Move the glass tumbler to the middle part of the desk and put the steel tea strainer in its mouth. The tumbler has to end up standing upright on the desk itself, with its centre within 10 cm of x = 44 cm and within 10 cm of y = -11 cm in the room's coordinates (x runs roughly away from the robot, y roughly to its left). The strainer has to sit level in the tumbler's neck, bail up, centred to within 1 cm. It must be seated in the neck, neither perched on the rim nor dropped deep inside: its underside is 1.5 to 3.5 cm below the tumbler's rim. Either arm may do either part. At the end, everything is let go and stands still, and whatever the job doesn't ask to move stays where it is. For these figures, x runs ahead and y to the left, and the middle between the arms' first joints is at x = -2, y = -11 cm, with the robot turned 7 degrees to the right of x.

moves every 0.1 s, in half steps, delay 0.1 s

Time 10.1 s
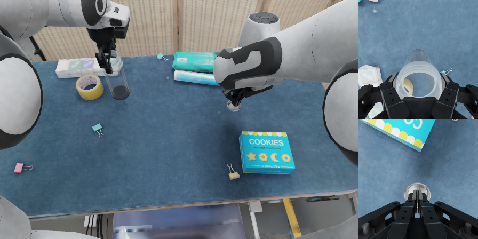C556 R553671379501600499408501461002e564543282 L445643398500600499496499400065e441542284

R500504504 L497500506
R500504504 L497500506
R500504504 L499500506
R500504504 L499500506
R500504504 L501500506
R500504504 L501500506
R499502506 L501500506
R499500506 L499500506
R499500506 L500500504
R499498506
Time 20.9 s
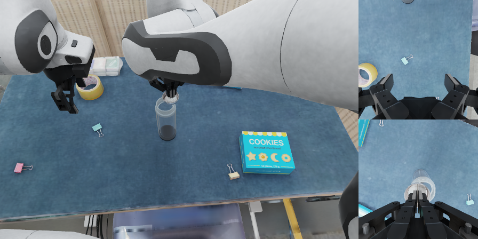C556 R495637362500600500408500461002e554538263 L431633353500600501499501400085e437537237

R483520515 L489498489498506500500
R483522513 L491498489496506500500
R485524513 L491498489496506500500
R485524511 L491498489496506500500
R487520511 L491498493
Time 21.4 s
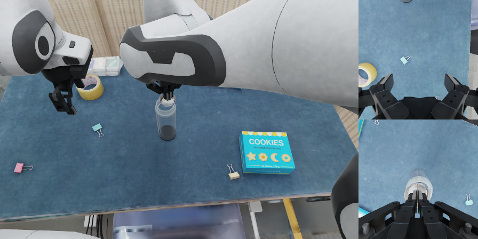C556 R493640362499600499408499462002e554538265 L430634352500600500498500400085e437537236

R489514511 L494498496
R493510509 L496498498
R493506509
R495504510
R495504510
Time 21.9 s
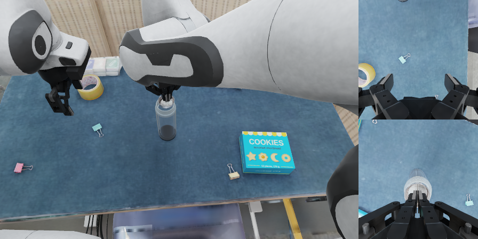C556 R493642362499600499408499462002e553539267 L429633351500600500496500400085e437537236

R493504509
R493502509
R495502508
R497500506
hold
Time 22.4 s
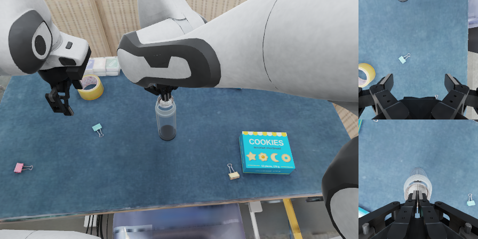C556 R492642363501600500408501461002e553539268 L429633351500600500496500400085e437537236

hold
R504498498
R504498496
R504498496
R504498496
R504498496
R504498496
R504498496
R504498496
R502498496
R502498496
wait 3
R500506500
R498514502
R498524502
R498532502
R496538502
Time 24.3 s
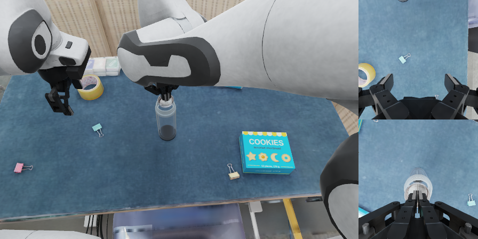C556 R492643363501600499408501461002e553539269 L429633351500600500496500400085e437537236

R494540505
R493536507
R493536507
R493538507
R493538507
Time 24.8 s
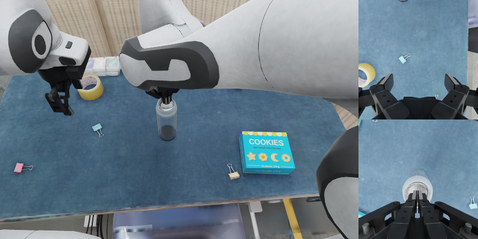C556 R492646362502600498408501461002e553539270 L429633351500600500496500400085e437537236

R493532507
R493524507
R493520507
R493516507
R493516507
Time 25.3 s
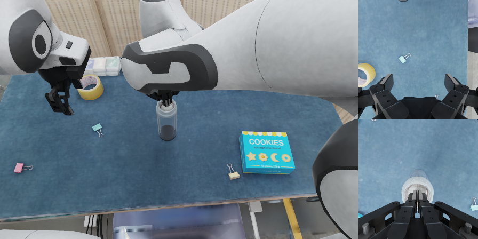C556 R492648362502600498408501461002e552540271 L429633352500600499496499400085e437537236

R493516507
R494516505
R496512504
R496506502
hold
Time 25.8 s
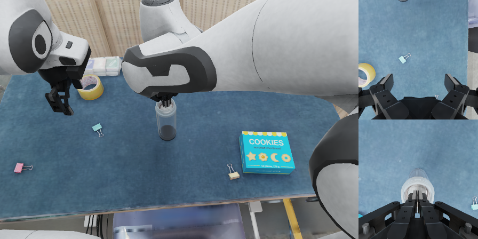C556 R492650363501600499408501461002e552540272 L429633352500600499496499400085e437537236

hold
hold
R500500500500500500514
R500500500500500500513
R500500500500500500510
hold
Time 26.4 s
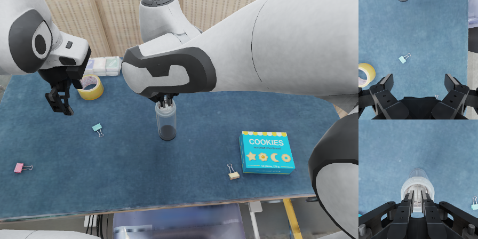C556 R491651363501600499408501461014e552540272 L429633352500600499496499400085e437537236

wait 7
R500474500
R500452500
R503412494500500500530
R509380485498500500530
R522370460498500500540
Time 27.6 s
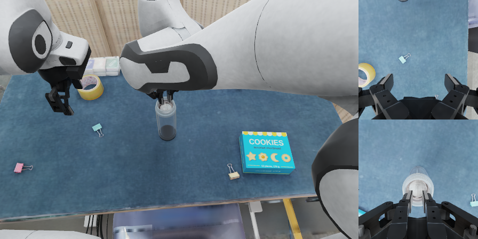C556 R491645364501600501408502462022e553540270 L429633352500600499496499400085e437537236

R534374435496500502540
R541400421496498502540
R545426416496496502540
R536460433496496502534
R524484450496496502526
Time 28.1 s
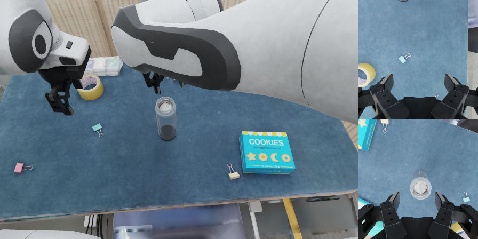C556 R497624356502600502407503463068e555536255 L429633352500600499496499400085e437537236

R515498465494496501518
R508504475494496503509
R504504478494496503500
R502502480494496503500
R503498484
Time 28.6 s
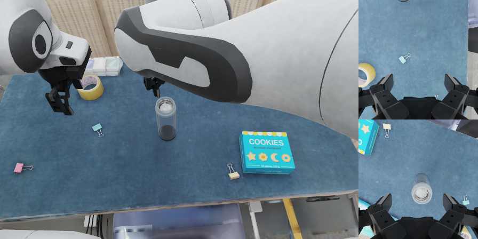C556 R498624354502600501407502462085e556536250 L429633352500600499496499400085e437537236

R503496488
R503496492
R502498496
hold
hold
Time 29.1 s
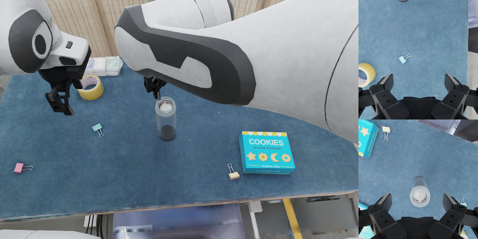C556 R499624351501600500408501461085e556536249 L429633352500600499496499400085e437537236

hold
hold
hold
hold
hold
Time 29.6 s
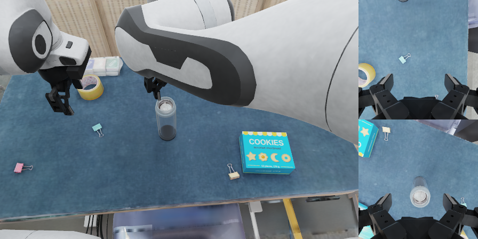C556 R499624351501600500408501461085e556536249 L429633352500600499496499400085e437537236

hold
hold
hold
hold
hold
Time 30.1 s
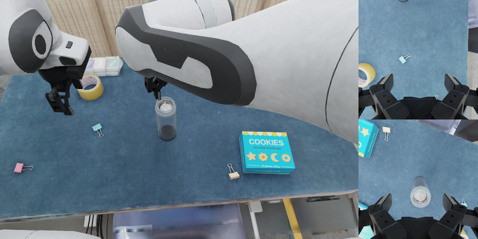C556 R499624351501600500408501461085e556536249 L429633352500600499496499400085e437537236

hold
hold
hold
hold
hold
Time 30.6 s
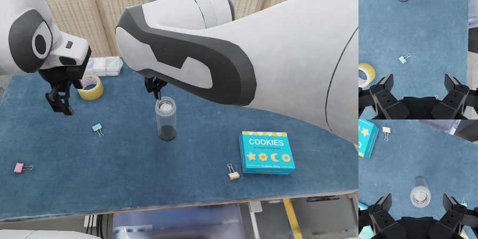C556 R499624351501600500408501461085e556536249 L429633352500600499496499400085e437537236

done
